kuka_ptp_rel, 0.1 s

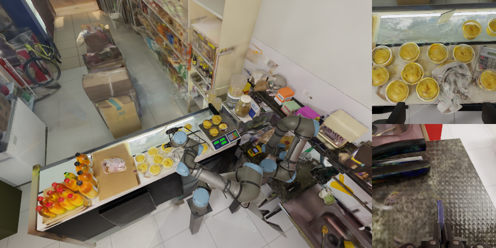R joints -135 -121 -150 -32 73 150, -45 -560 -119, -59 19 -79, 21 97 8, 7. L joints -46 -54 -111 -85 73 40, 373 364 425, 48 1 -88, 1 -100 -1, 88. Camera -321 567 1529, 58 -26 -77, -41 -91 0

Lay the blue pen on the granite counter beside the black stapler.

R: PTP_REL {A1 -0.11, A2 -1.10, A3 0.25, A4 -0.02, A5 -0.95, A6 0.81}
R: GRIP(0.0)
